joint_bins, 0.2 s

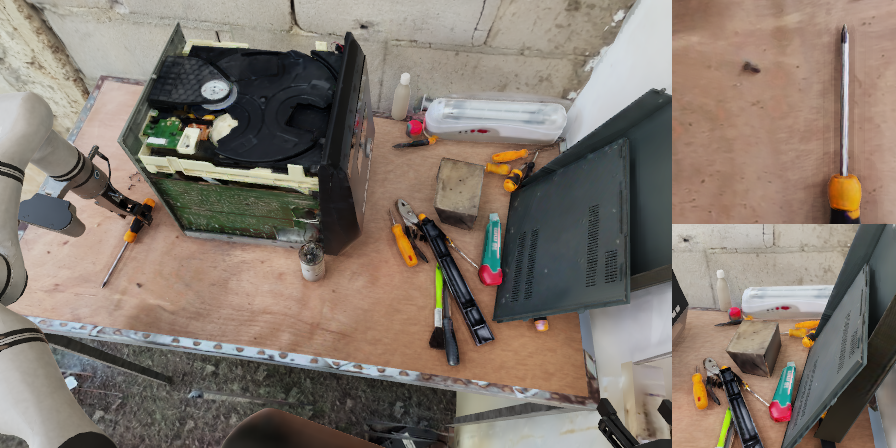R joints -54 57 1 -123 -42 -78 175, 236 -326 260, 79 22 -58, 27 -96 -1, 63. L joints -49 -52 108 33 95 96 22, 382 496 35, 11 -4 -99, 3 100 -4, 51. Camera 113 -7 774, 44 13 -89, 29 -96 0

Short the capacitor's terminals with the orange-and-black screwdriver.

128 128 128 128 128 128 128 255 130 126 128 129 128 125 128 200
